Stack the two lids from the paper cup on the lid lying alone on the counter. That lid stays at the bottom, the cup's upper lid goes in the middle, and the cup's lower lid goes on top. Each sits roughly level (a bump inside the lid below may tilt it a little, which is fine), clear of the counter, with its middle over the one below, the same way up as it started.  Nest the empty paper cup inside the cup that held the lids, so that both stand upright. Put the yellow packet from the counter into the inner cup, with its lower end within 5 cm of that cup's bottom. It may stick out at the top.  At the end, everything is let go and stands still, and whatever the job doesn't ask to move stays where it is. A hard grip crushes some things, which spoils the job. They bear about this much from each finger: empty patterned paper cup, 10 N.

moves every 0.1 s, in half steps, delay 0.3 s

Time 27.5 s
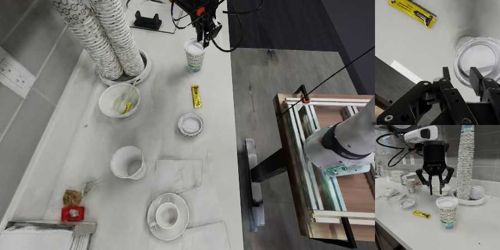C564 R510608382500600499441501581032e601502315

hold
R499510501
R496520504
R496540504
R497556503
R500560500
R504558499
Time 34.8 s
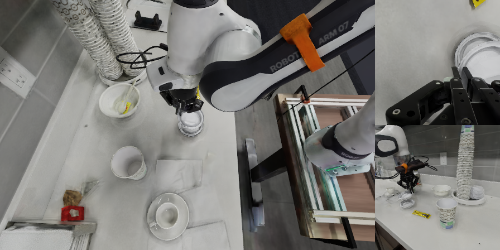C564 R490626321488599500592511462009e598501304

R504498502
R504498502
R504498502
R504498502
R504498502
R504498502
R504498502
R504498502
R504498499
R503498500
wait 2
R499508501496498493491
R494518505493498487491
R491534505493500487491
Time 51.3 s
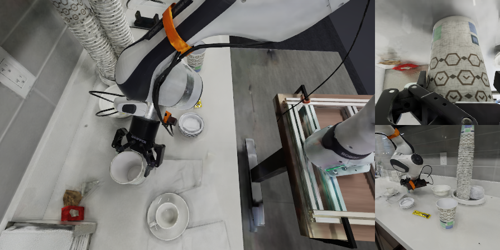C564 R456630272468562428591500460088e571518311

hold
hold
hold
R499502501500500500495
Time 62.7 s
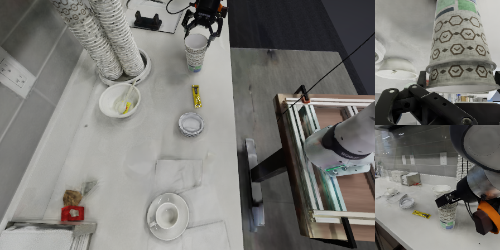C564 R504618390468562428592500460088e587526349

R499494499
hold
hold
hold
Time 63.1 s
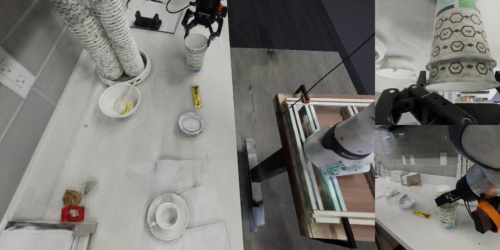C564 R504617390468562428591501459088e587525348

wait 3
R503490509
R506480516
R516448535507500499500
R525418553510500499500
R528422510534494498500
R533440459555490495500
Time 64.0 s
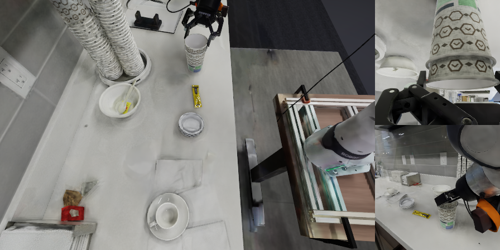C564 R504616390467562429591501459088e588524347

R523480407574484491500
R519510368587482491500
R521530355591478489466
R531544354592476488466
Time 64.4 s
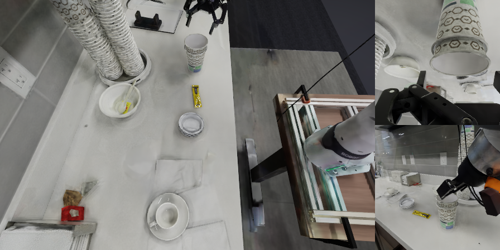C564 R506608395466570437591507459088e591519344

R541556359588478484470
R537554375590478482480
R525546392586480483491
R516526426563486491500
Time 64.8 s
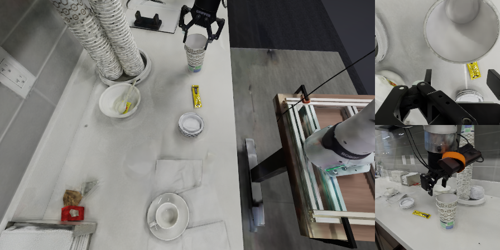C564 R503609379474592472595519475074e600503319

R508522438555488492500
R503512468541494494500
R497524465548494491500
R491520473537496493500
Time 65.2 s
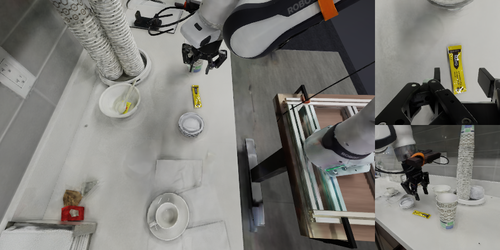C564 R507619358486598514599515497054e610498306

R487536457550494489500
R484550463549494488500
R483566467550496486500
R478560482536498489500
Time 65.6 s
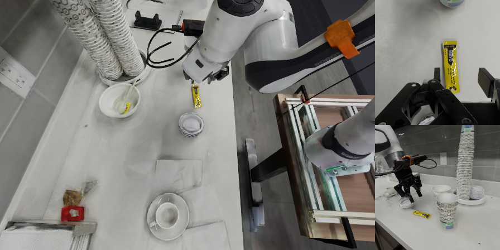C564 R509623350489593535599510506054e610498303

R472546502524502494500
R465522521514504501500
R462502530511506503500
R464492528508506503500
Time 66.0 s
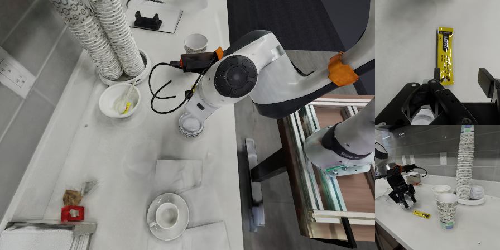C564 R511633342493585553599500513054e604500304

R466488528508506503500
R468486527508506503500
R469488526507506505500
R472492520506504503500
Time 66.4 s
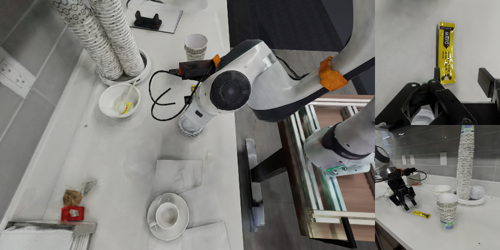C564 R510636342494584555599499513054e600501305

R480498513
R488502508
R497502503
hold
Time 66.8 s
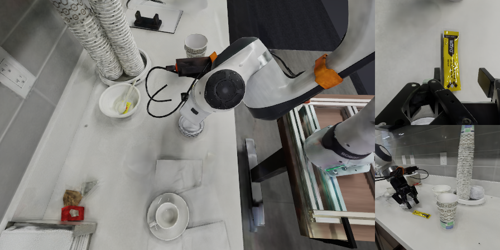C564 R507634345494582557599500511054e598501306

R503498500
R504496499
R504496499
R504496499
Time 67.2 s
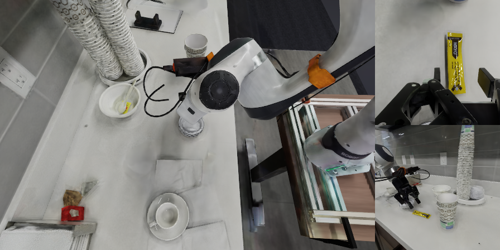C564 R506635345494582557599500510054e597502307

R504496499
R504496499
R504496499
R504496499
R504496499
R504496499
R504498499
R504498499
R504500499
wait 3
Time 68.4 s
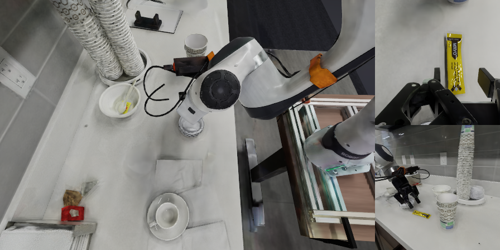C564 R506634345494581558599500510054e597502306

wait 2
R498512504
R495522510500496500500
R495540510
R495558507
R493568501
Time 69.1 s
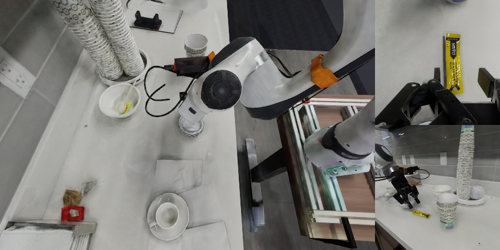C564 R507634345494581558599500510054e598502306

R492570497
R490558495
R490544495
R486528497
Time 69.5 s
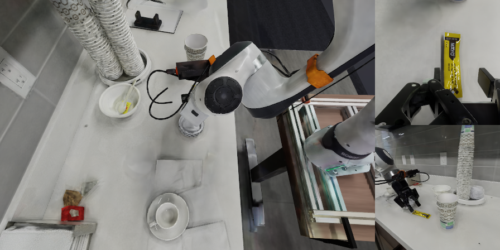C564 R508639347493581559599499513054e595503308

R483520499
R482514498
R482514498
R482514498497502503460
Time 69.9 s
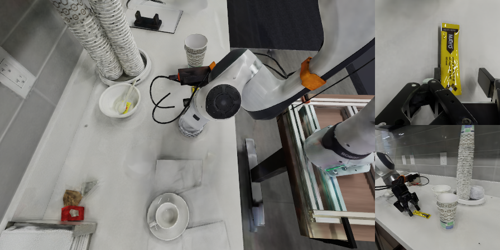C564 R509644346494581558599498513054e592504309

R483514499497502503460
R483514499497502503460
R487512501499502501460
R492508500499500501470
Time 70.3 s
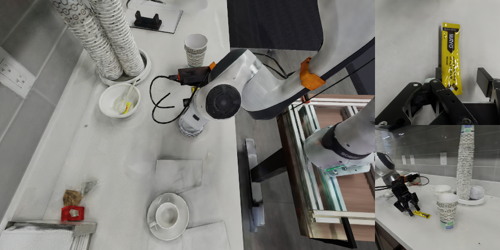C564 R509644346494581558599499512051e592504310

R502512496499500499480
R510518493497502497491
R512516495
R512516495
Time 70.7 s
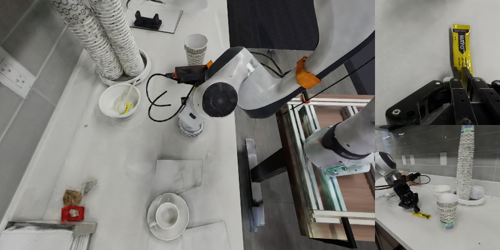C564 R506643347492581558599501512009e591505310

R512514495
R512514495
R512514495
R512514495
R512514495
R512502495
R512488495
R512452495490504501500
R512416495483506505500
R508372500467508514500
R512338510457512524500
R520330519449514528500
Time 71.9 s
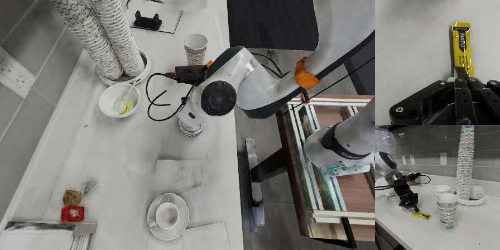C564 R505643346493583556599502510000e592504309

R530364518462510524500
R532374514458510525500
R531382512447514525500
R523376516435516527500
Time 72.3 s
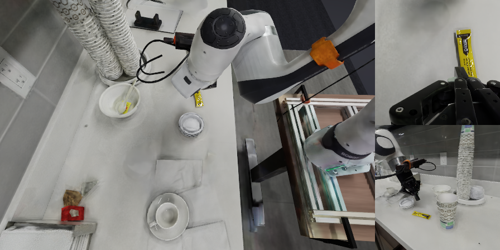C564 R502624347488592536599513499000e605499305

R520368530428518526500
R511366536424518524500
R501374545421516521500
R491386558419514521500
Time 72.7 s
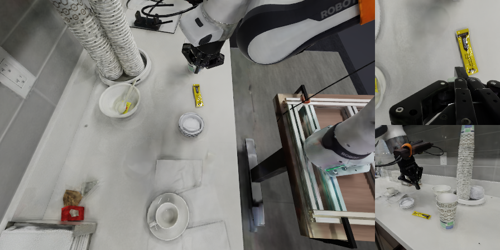C564 R505608353478597512596524483000e618497302

R483404576420514520500
R474422595420512517500
R467444612425510513500
R464458623429506511500
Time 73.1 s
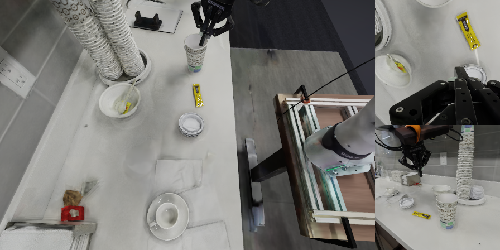C564 R508590362467592478589523459000e620497306

R462492609440502509500
R461518591452498509500
R466530551469492507500
R470524520480490508500
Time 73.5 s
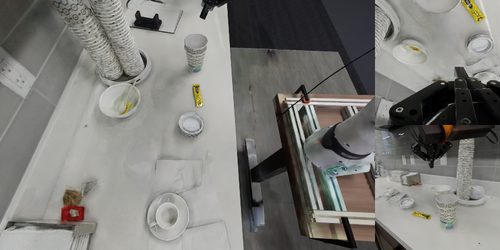C564 R508581379457576450582508443000e607501318

R475502499490490510500
R479478489494490511500
R486466485495492513500
R489462485495492513500
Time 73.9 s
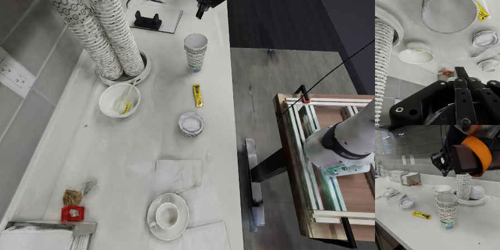C564 R505590389457567440580498440000e593510331

R492466486495492513500
R494470484495494513500
R495476488497494511500
R496484490497496508500
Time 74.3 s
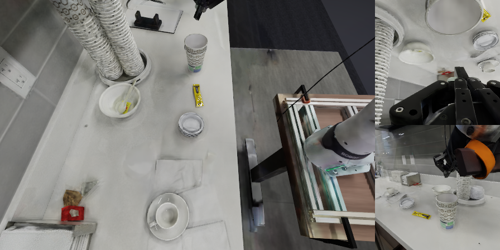C564 R504590390458567439581497441000e592511332

R497490491498498504500
R500494494
R502498496
R500498497
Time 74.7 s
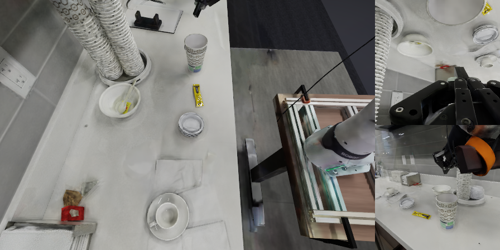C564 R503587388456564437582500443000e592512333

hold
hold
hold
hold
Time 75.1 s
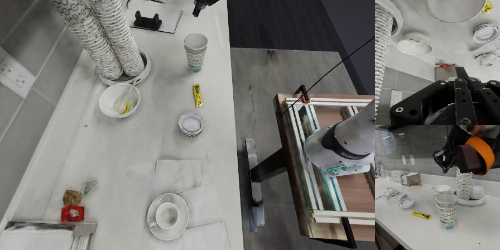C564 R503586388456563436583500444000e592511333

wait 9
R502494493506500500500
R502490485513498499500
R504518461531494498500
R507546437548488499500
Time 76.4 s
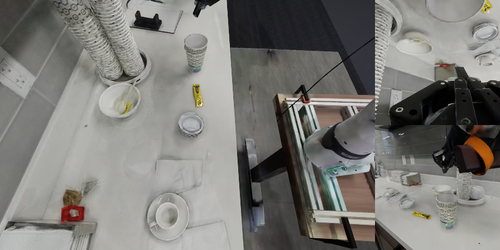C564 R503586388456563436583500444000e593511332

R509576413568482497540
R514592397581476496540
R520598395589470493540
R527596396592466491534
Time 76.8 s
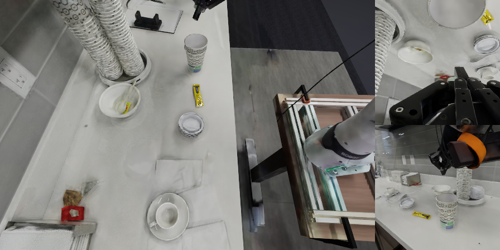C564 R503590385459573446584507446002e597507326

R529592405592464488524
R529590413591466484514
R526584425583468481505
R519562444560478485500
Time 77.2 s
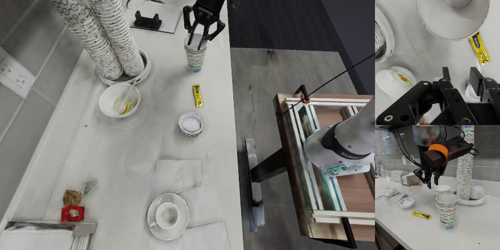C564 R503603373468591475590521462032e606500313

R513554455550482486500
R509540478540488490500
R508550476546488485500
R505544485537492487500
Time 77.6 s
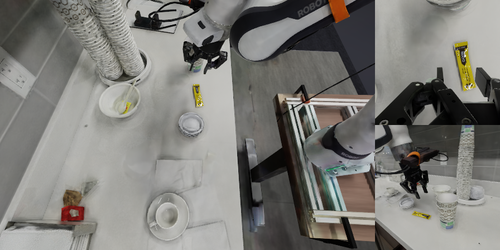C564 R506618358480597516597521492047e612498306

R501564472547488481500
R500576476546490476500
R498588477548492475500
R490576493535498482500
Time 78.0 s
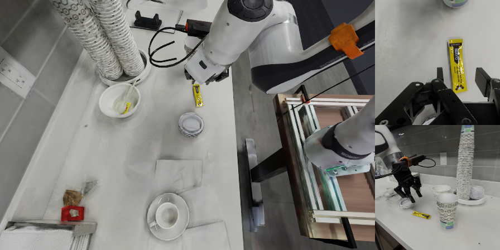C564 R508624350484592536599515506047e611498304

R478558509523502490500
R472532526514504495500
R472514534510506496500
R475502534507506499500
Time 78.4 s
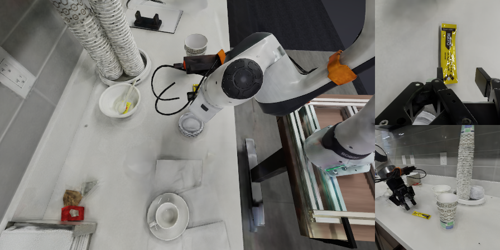C564 R511636343490585552599503515047e603500304

R476498530507506499500
R479498530507506499500
R480500529507506499500
R484502523506506500500
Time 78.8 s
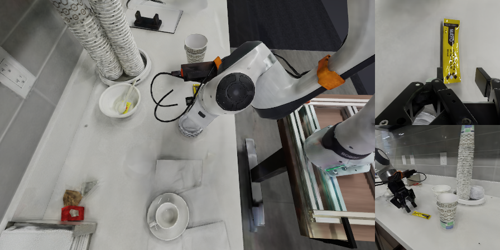C564 R510639343491584554599501516047e599501305

R488506517
R494506508
R497502503
hold
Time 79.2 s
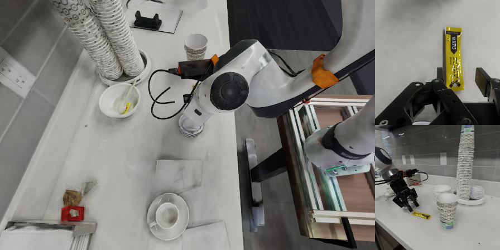C564 R509638346492582557599500514047e597502306

R503496497
R503496497
R504496499
R504496499
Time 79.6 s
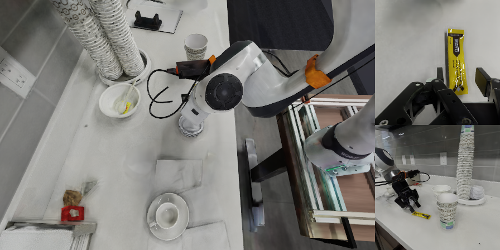C564 R507639347493582557599500513047e595503306

R506496500
R506496500
R504496499
R504496499
R504496499
R504496499
R504498499
R504500499
R504500499
hold
